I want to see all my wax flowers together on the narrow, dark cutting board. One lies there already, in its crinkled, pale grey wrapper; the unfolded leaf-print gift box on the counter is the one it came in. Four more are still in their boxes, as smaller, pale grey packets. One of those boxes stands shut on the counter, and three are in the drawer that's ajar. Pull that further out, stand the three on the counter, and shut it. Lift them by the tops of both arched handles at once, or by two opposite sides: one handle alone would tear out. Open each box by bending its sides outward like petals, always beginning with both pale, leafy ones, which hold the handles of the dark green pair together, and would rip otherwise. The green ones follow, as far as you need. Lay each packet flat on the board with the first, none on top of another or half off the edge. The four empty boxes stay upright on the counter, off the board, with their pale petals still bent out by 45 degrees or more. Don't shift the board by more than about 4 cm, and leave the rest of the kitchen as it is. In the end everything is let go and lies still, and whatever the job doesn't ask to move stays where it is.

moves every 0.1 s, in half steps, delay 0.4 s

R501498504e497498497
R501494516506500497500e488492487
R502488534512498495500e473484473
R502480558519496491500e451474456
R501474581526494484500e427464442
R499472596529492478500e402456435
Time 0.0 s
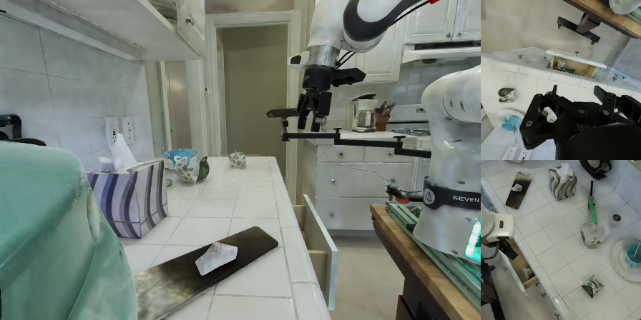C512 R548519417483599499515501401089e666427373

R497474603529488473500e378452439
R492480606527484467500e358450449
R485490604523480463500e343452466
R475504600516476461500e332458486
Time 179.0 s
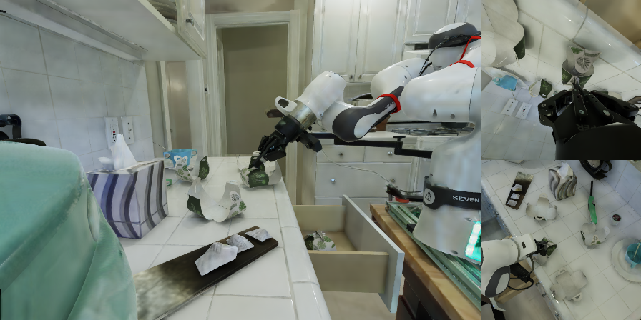C512 R511542426431573495530523408006e664469441

hold
hold
hold
hold
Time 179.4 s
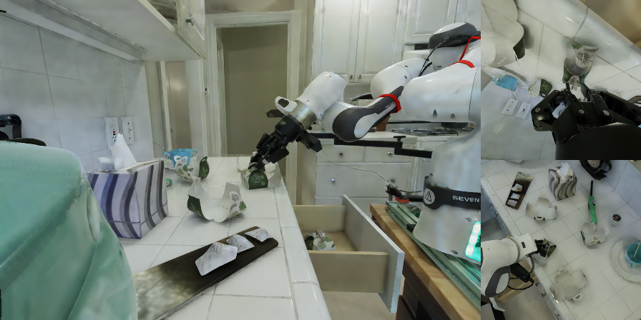C512 R511542426431572495531523408037e664469441

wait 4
R523480504500502500518
R542458504500502500518
R534460504496502484523
R518474505494504467514
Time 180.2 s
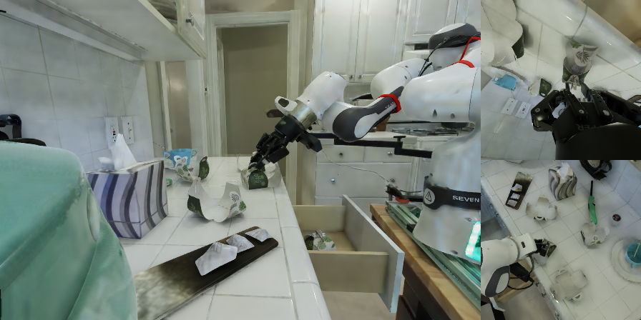C512 R511542425431572495531522407038e666469439

R504492502496502469506
R487500498497500467508
R480506502497500465508
R474506507497500465506
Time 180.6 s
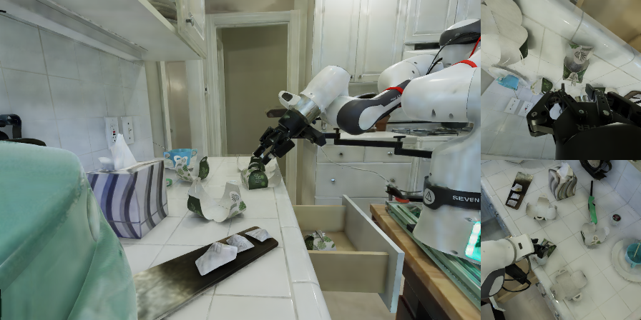C512 R515537427434575493530518406063e668467437

R468500510497502465508
R467500511497502462508
R468498513497502465505
R473496514501500475500
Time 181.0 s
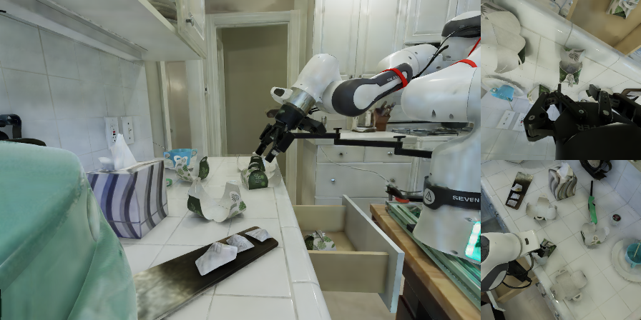C512 R515538425447584490531508405071e664463437

R477494513503500486500
R485496514506500492500
R491498511506500495500
R493498510504500496500
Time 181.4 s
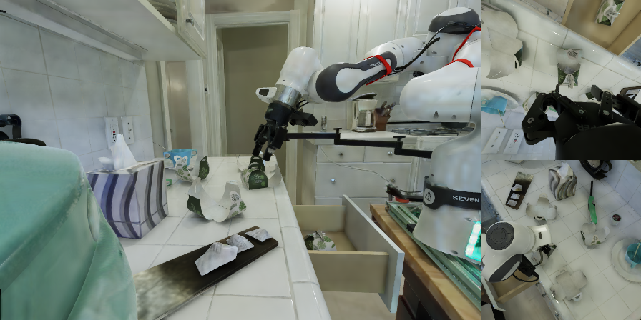C512 R512538425462591486531499405078e656459441

R493496510504500496500
R491496508
R491496505
R494498503
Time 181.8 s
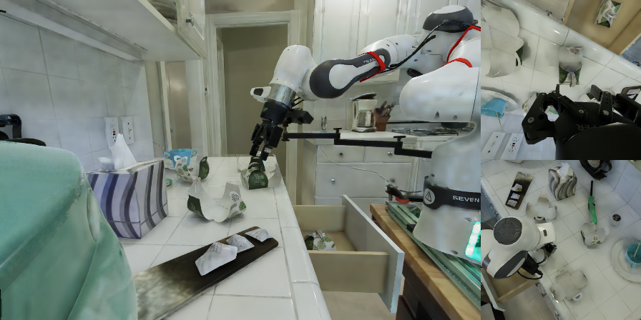C512 R512538426463592487531499405078e653457441

hold
hold
hold
hold
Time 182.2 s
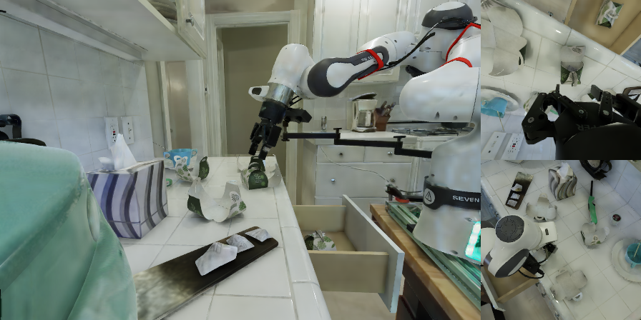C512 R511537427464593489531500405078e651455441

hold
R493514495494500511500
R486526494491500522500
R479538489487498533500
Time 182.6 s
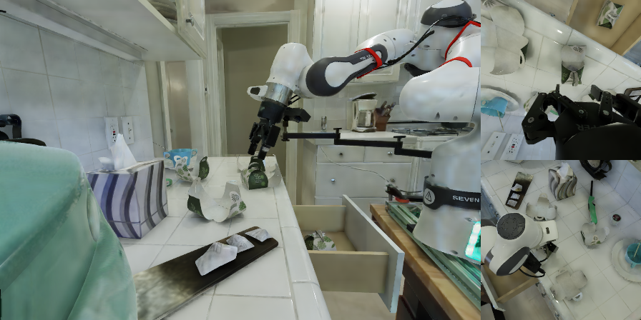C512 R511538427465593489531501405078e650455441

R477546484486496540500
R474546475483496543500
R473542471481494545500
R473530468486496535500
R472522466489496524500
R474510466494496517500
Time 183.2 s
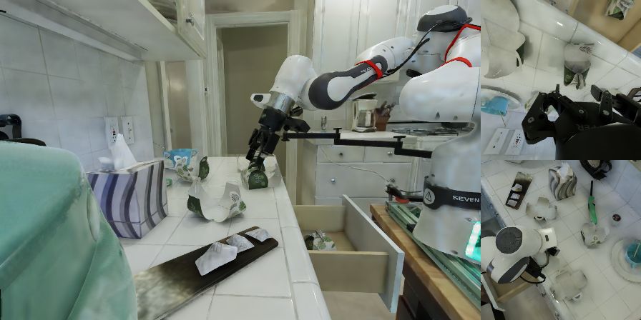C512 R508544428453587486531501405078e652460443

R476502471495496513500
R480498478497498508500
R482498484497500508500
R486498485497500508500
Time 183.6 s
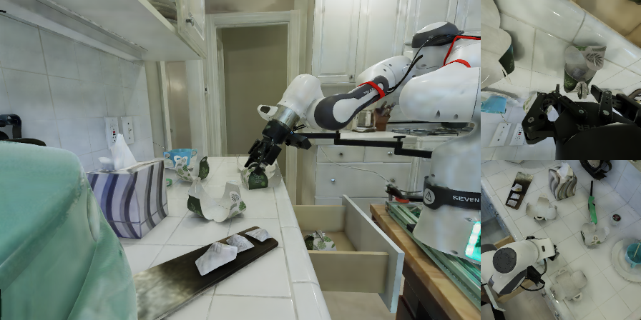C512 R506549427444580481532500405078e654467446

R489498485497500508500
R492498486497500506469
R495498488496500504469
R495498491499500496473
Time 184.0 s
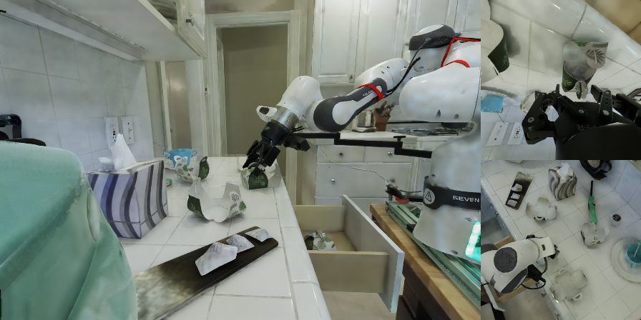C512 R505549426443580480533500406078e653468447

R495498494503500489483
R492498494508500473486
R489500494514500460486
R486500494519500450486
